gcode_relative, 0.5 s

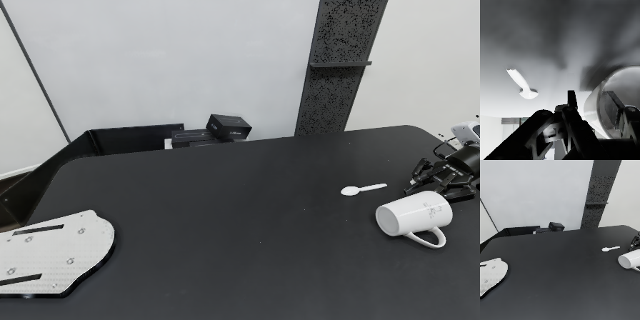R 560 -90 39, -3 82 -58, -100 -2 2, 35. Camera 271 448 463, 76 -21 -61, -25 -97 2

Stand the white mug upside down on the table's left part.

G91 G1 X-1.8 Y-21.3 Z7.1 A0.0 B0.0 C0.0 S33.8
